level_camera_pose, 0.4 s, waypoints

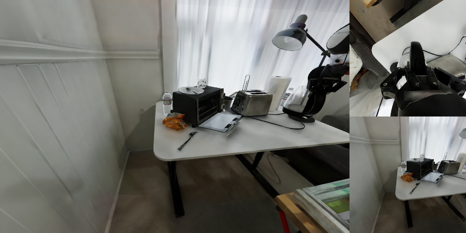R 788 195 629, 5 99 13, -94 -1 35, 39. Camera 419, 0 46 89, 100 0 0
R697549407505599513406499535039

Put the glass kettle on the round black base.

R724552420503599513405499532000
